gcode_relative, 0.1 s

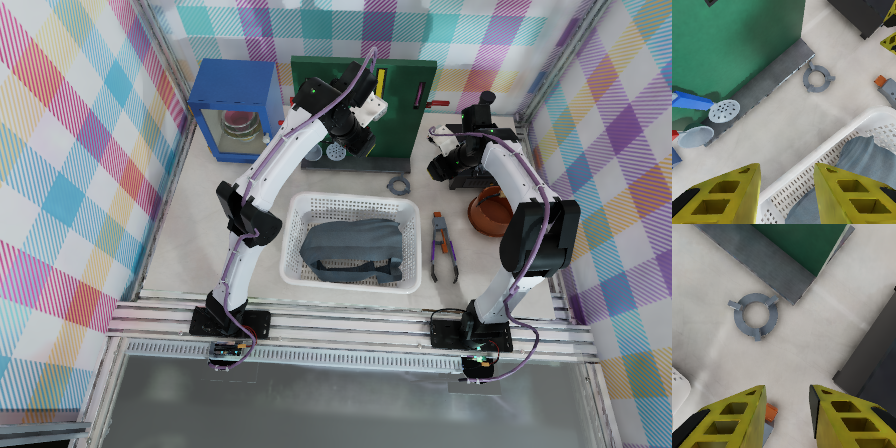R 414 -221 149, 37 27 -89, 64 -77 3, 28. L 384 3 276, 39 -30 -87, -64 -76 -3, 33. Camera -182 30 944, 46 2 -89, 5 -100 0

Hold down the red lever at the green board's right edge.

T1 G91 G1 X3.0 Y-9.1 Z24.5 A1.2 B-5.0 C-3.8 S28.3
T2 G91 G1 X3.6 Y-17.4 Z-15.6 A-0.2 B-0.2 C-4.1 S34.4
